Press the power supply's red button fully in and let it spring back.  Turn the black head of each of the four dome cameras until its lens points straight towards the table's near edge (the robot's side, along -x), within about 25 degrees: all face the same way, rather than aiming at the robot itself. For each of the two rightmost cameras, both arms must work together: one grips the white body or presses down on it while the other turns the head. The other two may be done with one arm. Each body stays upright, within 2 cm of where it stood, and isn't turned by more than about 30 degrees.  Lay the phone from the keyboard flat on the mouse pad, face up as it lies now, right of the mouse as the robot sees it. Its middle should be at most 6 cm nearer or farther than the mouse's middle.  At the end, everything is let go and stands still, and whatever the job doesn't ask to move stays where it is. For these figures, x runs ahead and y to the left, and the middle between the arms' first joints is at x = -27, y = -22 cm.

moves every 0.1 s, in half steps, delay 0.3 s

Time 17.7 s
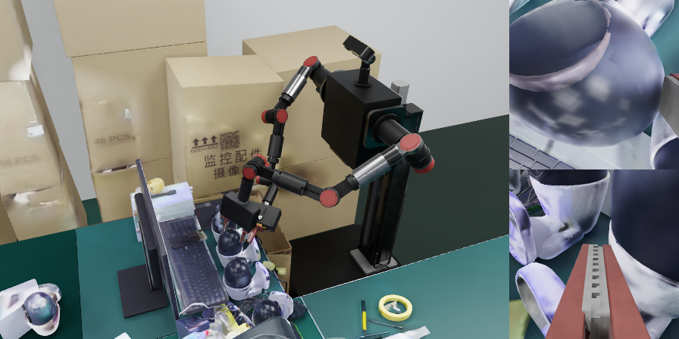C535 R495811576461535415409500542000e527732688 L480799573478598503575518436072e563739554

R504506501 L498502493499564504500
R504506501 L499502496499546502500
R504506501 L499502496499528502500
R505476504 L501474498500514500500
R504444506 L500444500
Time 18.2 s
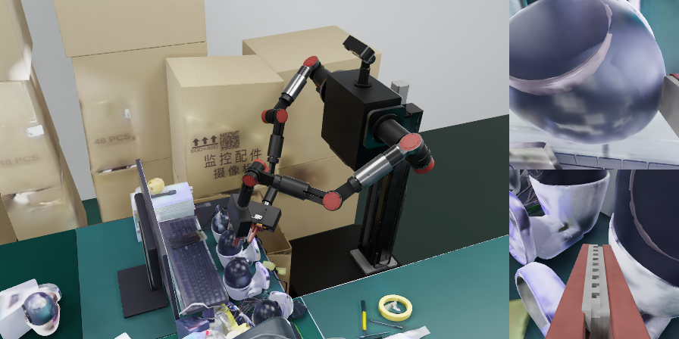C535 R495811576461535415409500542000e527732688 L480799571478597512527518405072e565738548

R502440549497504501500e457422514 L493438521507462498500
R503446594495508502500e449424529 L483440541513424498500
R498468601493508502500 L479462552520412498500
R500490596494506504500 L480482557524406498500
R501500581497506503500 L479488558526406499492
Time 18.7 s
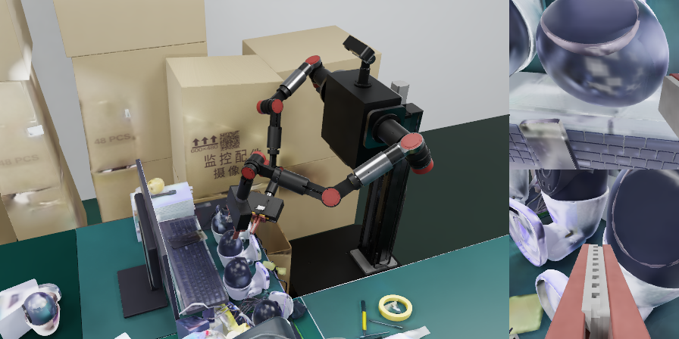C535 R498803584461536415409500542000e521720689 L479790573478596514536521409072e563734549

R501506568497506501500 L479488558528404499492
R502506549 L479496558530406500491
R500504536497502501500 L479502558532408501493e502526573
R500502519 L479506558534410499491e506526574
R501502504 L481510559534412499492
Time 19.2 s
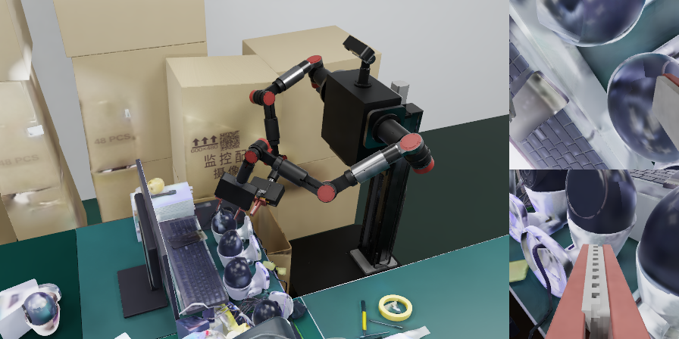C535 R498801606455531417412500548000e514715696 L473784588467594512592535483064e562738561

L484510552532422501491
L486508546529434502493
L487508536525446500495
L489506530521456501500
L492504523515468501500
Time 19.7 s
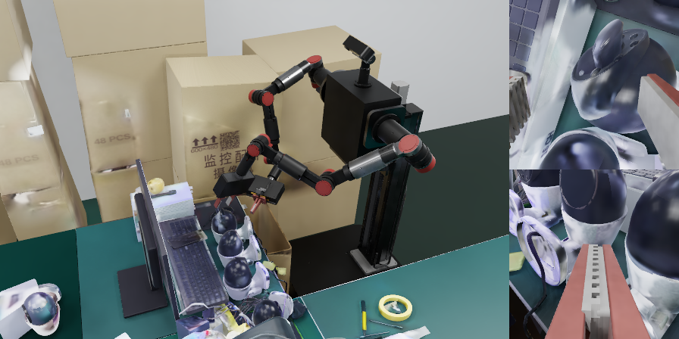C535 R498802610454530417412500548000e513716697 L468785603457590509570526567051e563744578

L496504518513476500500
L497502508506488500500e499502496
Le498500489
hold
hold
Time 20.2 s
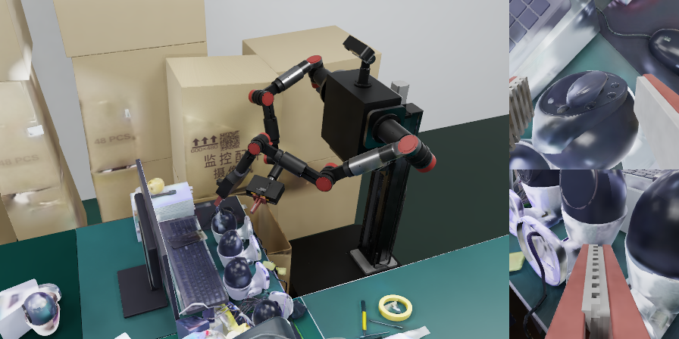C535 R498802610454530417412500548000e513716697 L466787609454588509543514589048e565745586

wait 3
R487514495
R474526489500504500500
R479530482
R485534478
R491526484 L496520501504494501500
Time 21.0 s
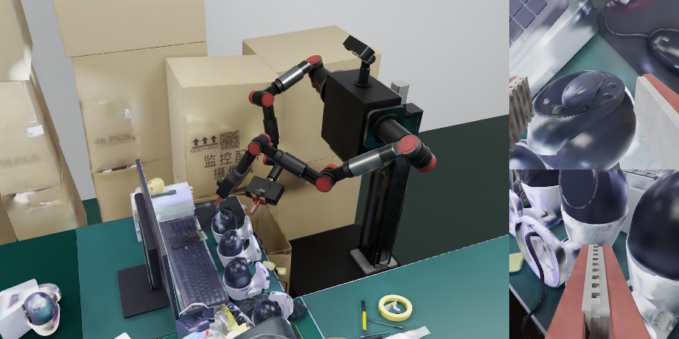C535 R496803609454530417413500549000e513717697 L466787609454588509543513589048e565745585

R498518493 L489540502508488503500e505512487
R497514497 L486542504506492502500e499504485
R496514499 L485538501
R496514499 L487528502500498500487
R498514499 L490520503501500498487
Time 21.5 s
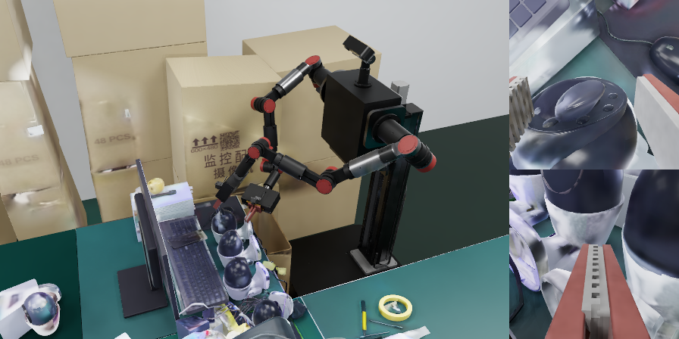C535 R492809605452529417413500550000e515724697 L464792610452587509538511592048e565746584

R499510502 L496508505494512500485
R501508503 L504500506487522500488
R501508503 L513500511477542500494
R501508503 L516500514468558499500
R501508504 L521500512468562499500
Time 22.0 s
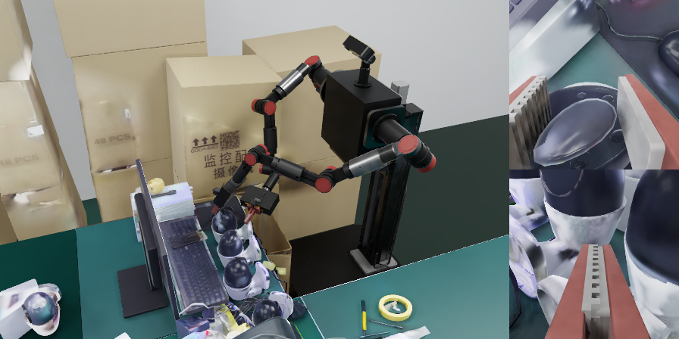C535 R491810604452527416413501550000e515726697 L462798610453588509543514589030e564744583

R502506505 L523500508468562499500e493494476
R501506503 L524502504470562500500e493492476
R501508503 L523500502471564498500
R503508503 L524502498471564498500
R503506503 L525500496471564498500
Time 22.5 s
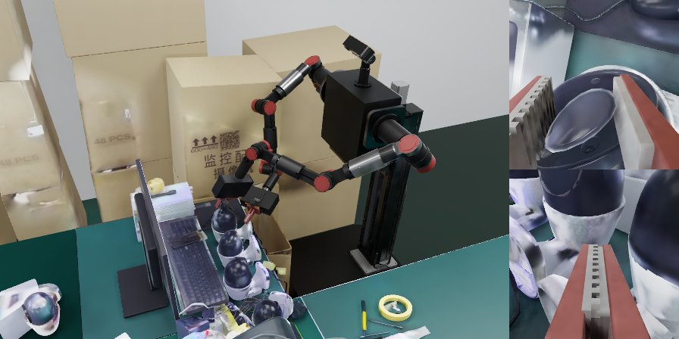C535 R491810604452528417413501550000e515726697 L466797614457590509582535545027e562742580

R503506503 L522500491471564498500
R501508503 L522500486473564499500
R501508503 L521502484475564500500
R503506503 L517502483475566498500
R503506503 L514500479475566498500e500498494
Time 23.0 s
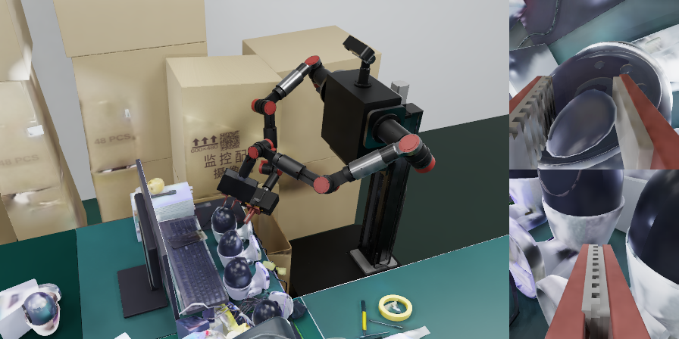C535 R491810604452527417413501550000e515726697 L473798613464593508590537477027e561741575

R503508503 L512498479475566498500e501502496
R503508503 L510500478477564498500
R503506503 L506500477479566499500
R501506503 L505500480484548497500
R501508503 L501498485490530499500e500500506
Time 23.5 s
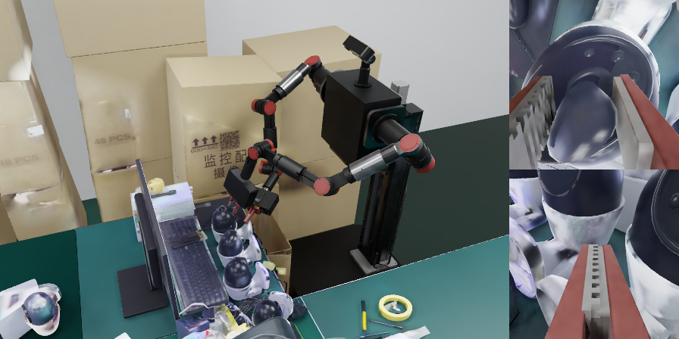C535 R491810604452527417413501550000e515726697 L478798609471595507555522419027e561740571

R503478503 L498498493496514501519e505510510
R501448504 L500502500500500500519
R471446541519504490500 L507474498500500500511
R441458577533508480500 L514446496
R424468594536514477500 L498446487507462505500
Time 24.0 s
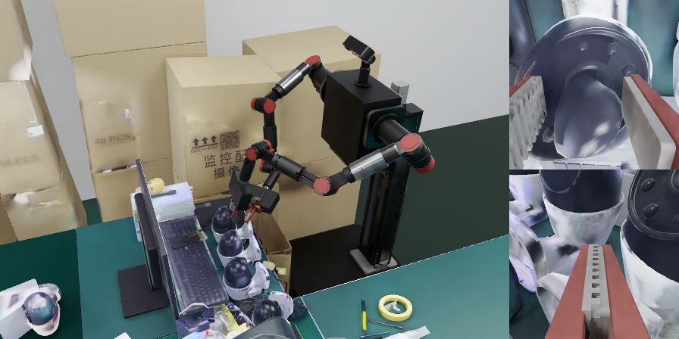C535 R492810605452530417413500550000e515724697 L478798605473596505525512404036e560738569

R419482603538518475500 L483454477514422509500
R411510589526534482500 L473470475519412513500e508522520
R403534576512550489500 L466486475524408517500e510528525
R410548568506552494500 L468494476527408518500
R411548566503552499500 L467494473529410519500
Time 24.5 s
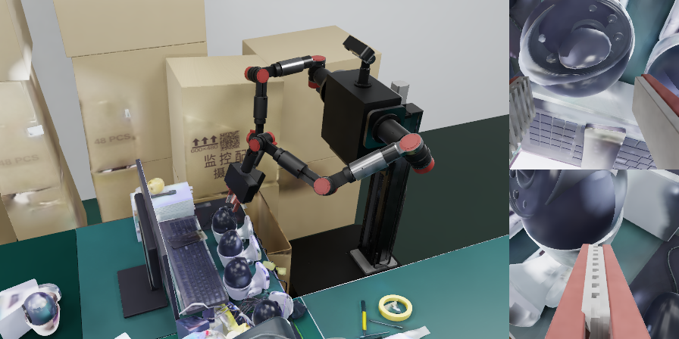C535 R477802625454560434418500557000e507693705 L478787601469595502553519417046e560737568

R426556540499534502500 L464496475532410522507
R441564511499518502500 L464496477534412525507
R456560499500508500500 L466506475538414524507
R469552491 L466514475539414527505
R475540491 L464522475541418529507
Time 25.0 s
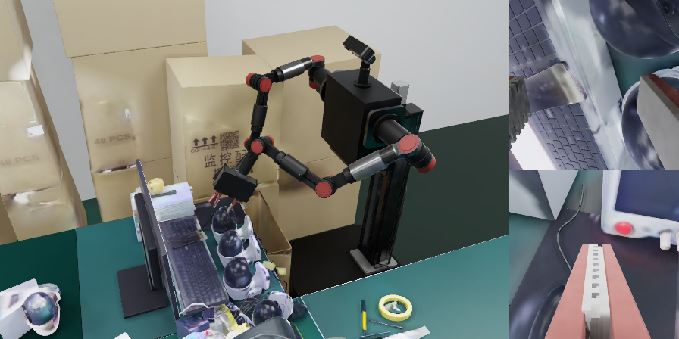C535 R451815642433565463452500588000e510702700 L467784593452587491587548507052e564745575

R483532494 L466530477544420531505
R492516497 L468532476548424532506
R499504502 L468530476547428534505
L472526477542438530505
L474522482537448526500
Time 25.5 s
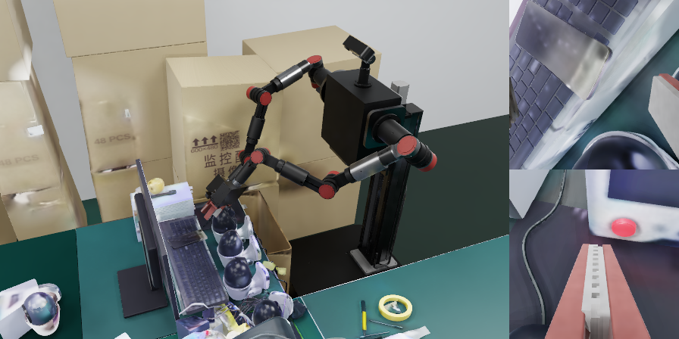C535 R444826640433565464453500588000e510716700 L458788587441579482541548578062e567751582

L479518486532458522500e501502498
L484514490527466518500e501504492
L487512489521476514500
L490508492513484511500
L495504496506490506500
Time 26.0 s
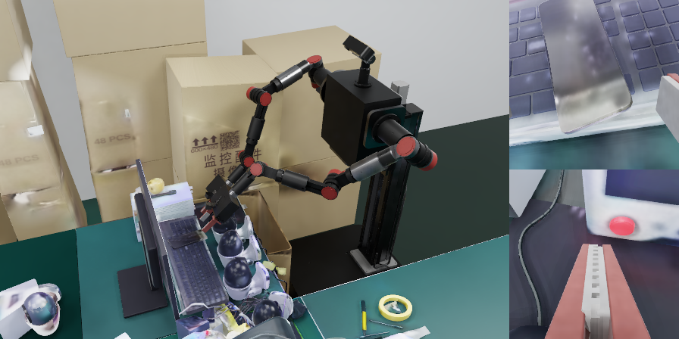C535 R443826640433565465454500589000e510717700 L451795582432569476476510597070e570754586

hold
hold
hold
R477520500 L488514498500502500500
R453542502 L476530496500506500500
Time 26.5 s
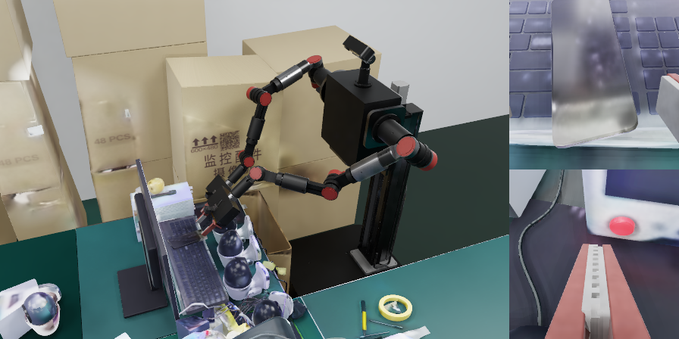C535 R443826640433565465454500589000e510717700 L449796580430566474465500594070e571754586

R467536503 L476528496
R487520500 L480526495
R492502497 L484520497
R491488497 L489514496
R491486497 L494504498
R491486497
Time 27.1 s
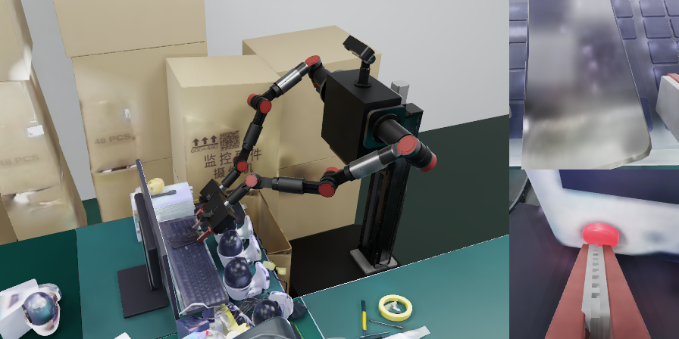C535 R436832641433565465454500589000e511727703 L445804580430567476467499595070e567749584

R493488495
R491486495
R492488497 L500502500500502500460
R494494500 L500500500500502500460
R496496499 L500500500500500500460e496496492
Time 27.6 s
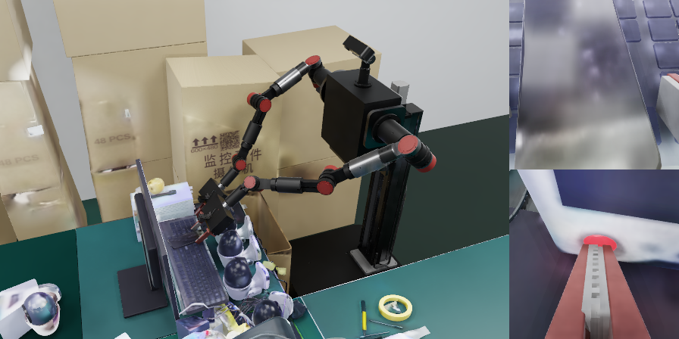C535 R436831640434567465454500589000e510725702 L443805579429567476468500595070e565747583

R496496499 L500502500501500498460e496496492
R496496499 L500500500500500500460
R498496499 L500500500500500500460
hold
R496496499
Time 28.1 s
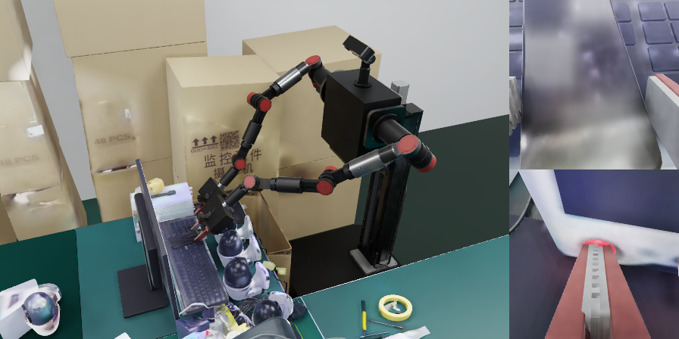C535 R435830640434566465453500588000e510725702 L443805579429566477469500595058e565746583

hold
hold
hold
hold
R528496506 L509472503
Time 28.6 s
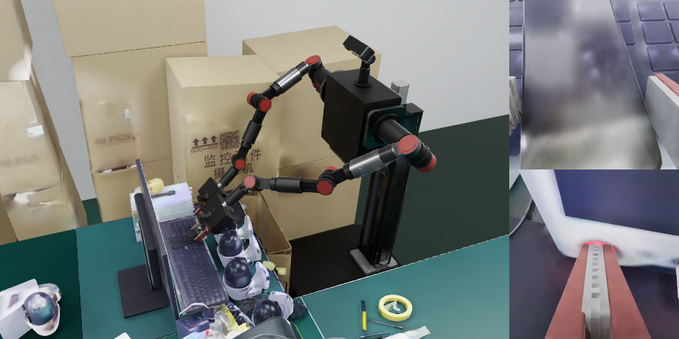C535 R435830639434566465453500588000e510723702 L443805579429567477469500595058e566747582

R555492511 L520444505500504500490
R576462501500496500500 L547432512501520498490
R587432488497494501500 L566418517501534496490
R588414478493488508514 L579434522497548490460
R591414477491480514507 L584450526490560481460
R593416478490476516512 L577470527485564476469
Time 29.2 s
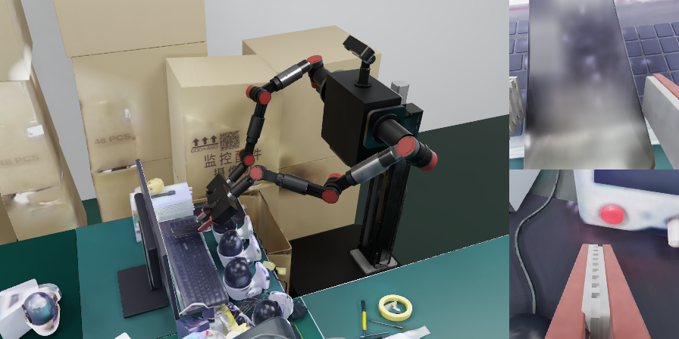C535 R446823641433565464453500588000e510714701 L449791581427567484479501598050e571756581

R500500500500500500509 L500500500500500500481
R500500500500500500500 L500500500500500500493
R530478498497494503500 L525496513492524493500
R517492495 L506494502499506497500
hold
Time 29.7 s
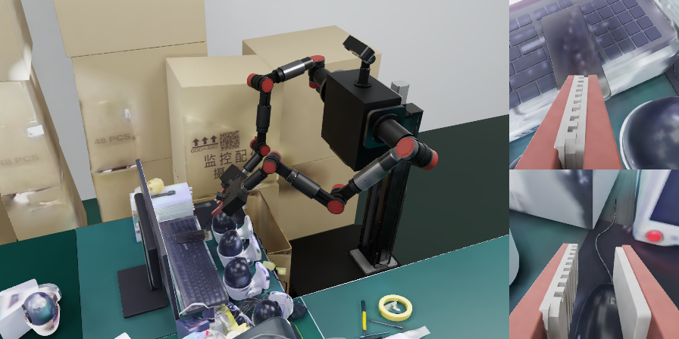C535 R461808637432557454444501583017e512700698 L463783585433574504513507599000e575761574

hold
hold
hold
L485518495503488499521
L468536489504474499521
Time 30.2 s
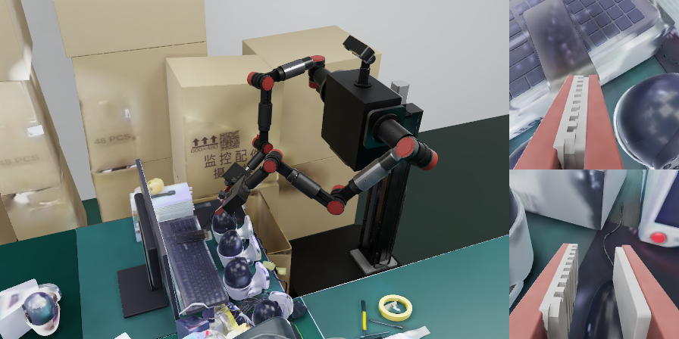C535 R464806635433556451442501581017e512698698 L465782586435576507519508598000e574760573

L460544488506468500535
L456548487506466500523
L462540489506472502532
L469532491506478502521
L475524493504482501519
L480518495501486503509
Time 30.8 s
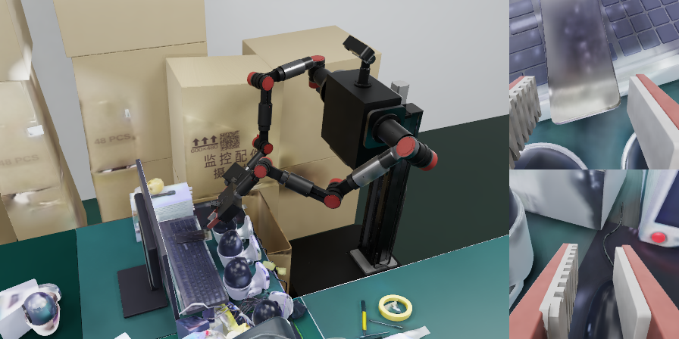C535 R464806635433556451442501581017e512698698 L456793583436576494493503600046e572757578

L490506499499494502500
hold
hold
hold
hold
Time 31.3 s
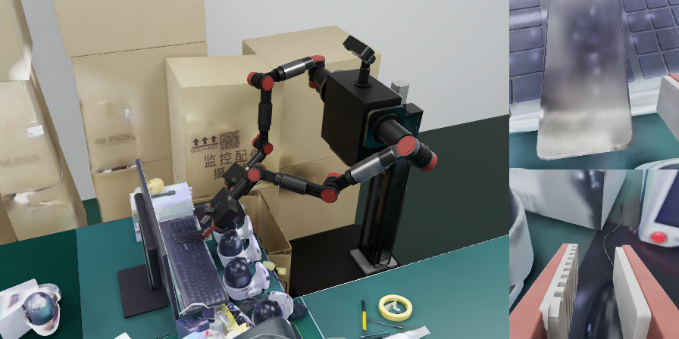C535 R464806635433556451442501581017e512698698 L451799581436576487481500598070e569753580

L486516497
L474534495502502501500
L479528495
L486518497
L494514498
L498510499
L500510500
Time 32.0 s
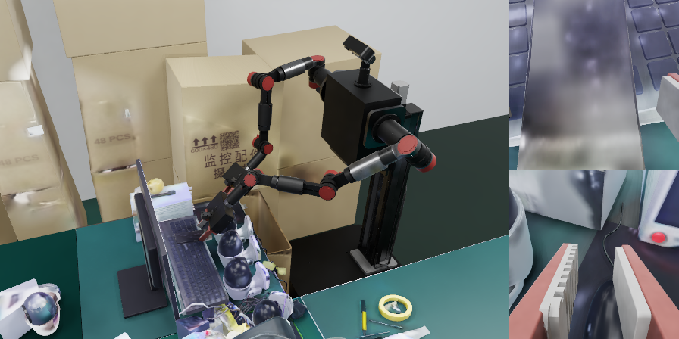C535 R464806635433556451442501581017e512698698 L448804581435575489482500598070e567749580

L500510500
L500506500500500500460
L500502500500500500460
L502502501501500498460
L502500501501498498460
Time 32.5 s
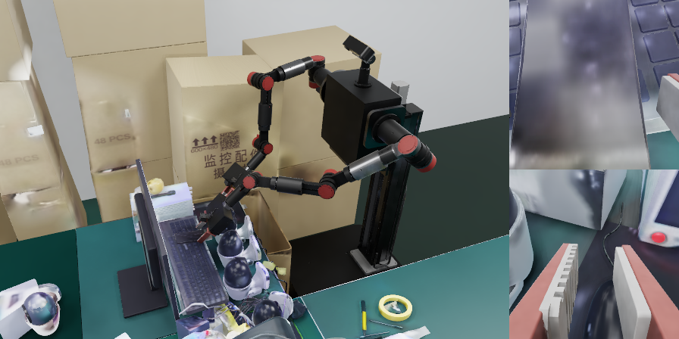C535 R464806635433556451442501581017e512698698 L446805581435575489483500598065e566748579

L500500500500498500460
L500502500500500500460
hold
hold
hold
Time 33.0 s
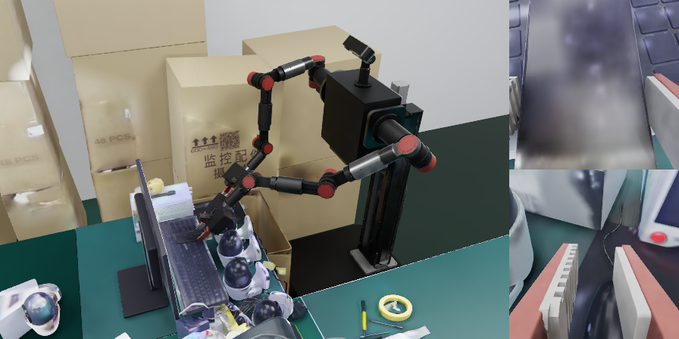C535 R464806636433556451442501581017e512698698 L446805581435575488482500598056e566748580

hold
L502494501
L502488501
L504482499
L502472501
L504472501
L504470501
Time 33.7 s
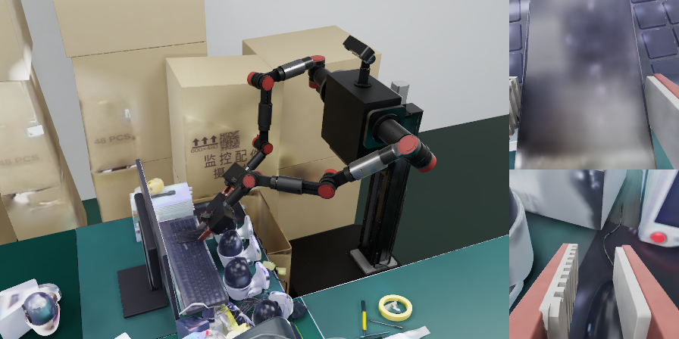C535 R464806635433556451442501581017e512698698 L447805581436576488482500598056e566748580

L502484501
L497496501
hold
hold
L498496499
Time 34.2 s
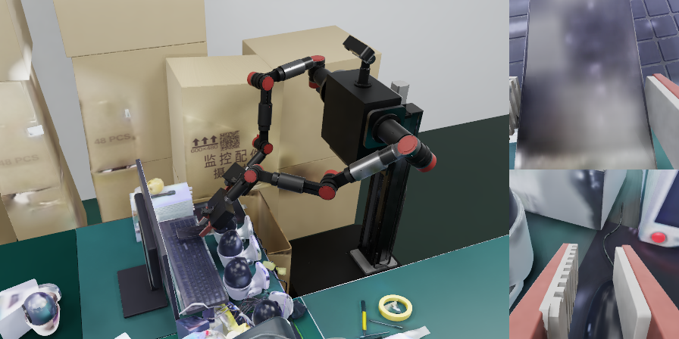C535 R464806635433556451442501581017e512698698 L449800581436576488482500598056e567749580

L498496499
hold
hold
R521480495496494505500 L511474504500502500490
R544460490494488511500 L523448506500506500490
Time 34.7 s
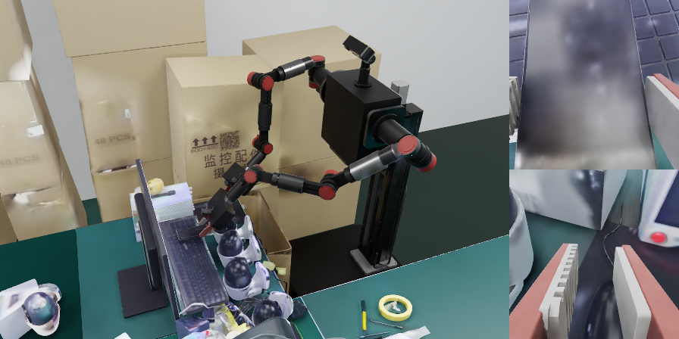C535 R464806635433556451442501581017e512697698 L449800581436576488482500598056e567750579

R572442489495474509500 L547434512501526498490
R593428490496460505500 L564424516499546496490
R597430496499450502518 L569452520492556487490
R597438502503444499518 L566470523485562482490
R583444506500448500523 L564478529485564482490
R570452506495454502515 L560484530485564482490
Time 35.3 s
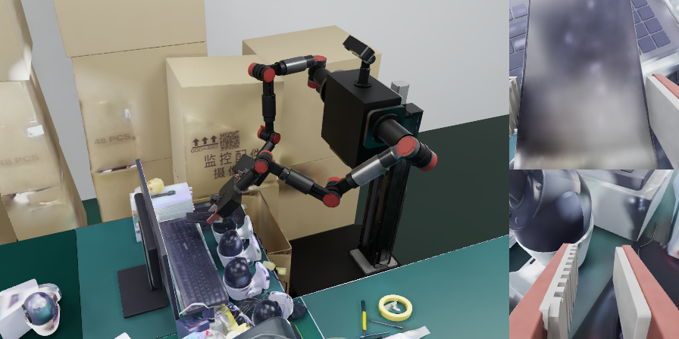C535 R482793634444551434424501565022e513688701 L459784584437578503508502600056e570755576

R557462506493464502521 L557488531485566482490
R547468504492470504515 L557490531489566483490
R535476504494478504512 L557490531493566485490
R527484503495484502506e490498522 L557492531496568486490
R513492500497492501500e490502516 L553490529501568490490
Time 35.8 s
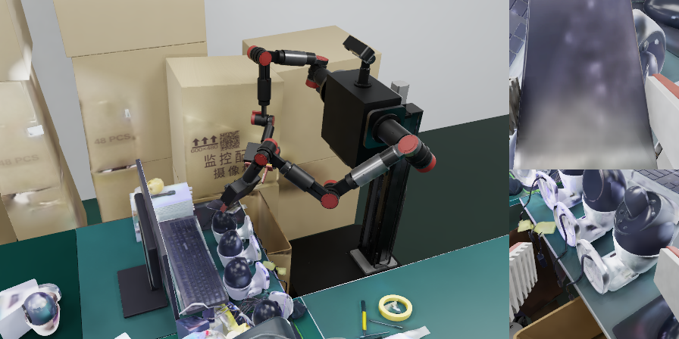C535 R502780635477548415404501526061e510675712 L477780592461589525567509574056e566748566

L553490531505566491490
L549492528508558494490
L543492524510550495490
L534494518510540497490
L526494516509532499490
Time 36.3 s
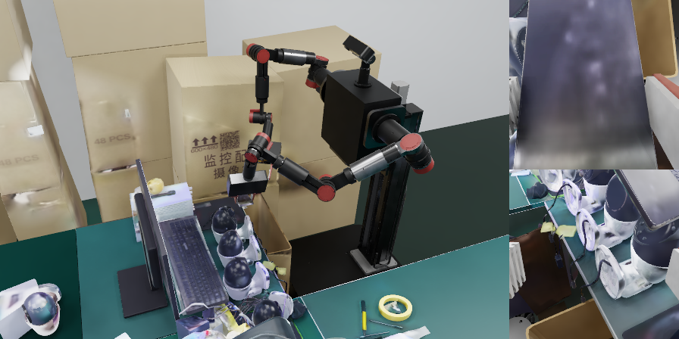C535 R506777636485545412401500517070e508674716 L490778600489592538597502523056e561738562

L521496512509524499490
L516496510506518500490
L509498505503510499490
hold
hold
